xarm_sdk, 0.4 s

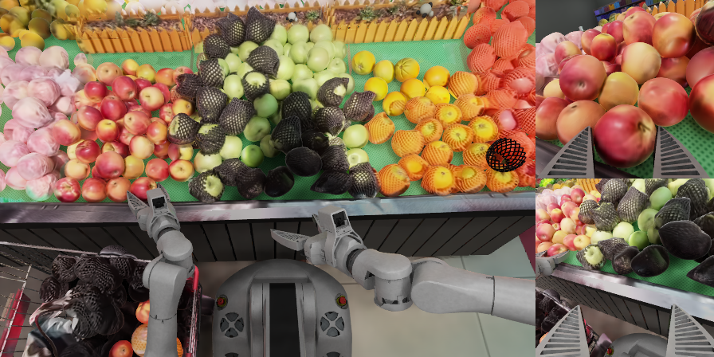R 448 -22 101, 58 47 -66, 43 -87 -23, 112. L 615 425 -24, 76 49 -42, 42 -87 -26, 81. Camera 74 31 1016, 49 2 -87, 0 -100 -2
right.set_servo_cartesian([448.1, -21.6, 100.6, -160.6, -45.2, 12.4])
right.set_gripper_position(794)
left.set_servo_cartesian([615.5, 425.0, -24.1, -148.2, -60.2, -2.5])
left.set_gripper_position(575)

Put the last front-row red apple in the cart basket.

right.set_servo_cartesian([448.0, -21.6, 100.7, -160.7, -45.3, 12.5])
right.set_gripper_position(799)
left.set_servo_cartesian([616.2, 424.9, -4.5, -148.4, -60.6, -2.5])
left.set_gripper_position(508)
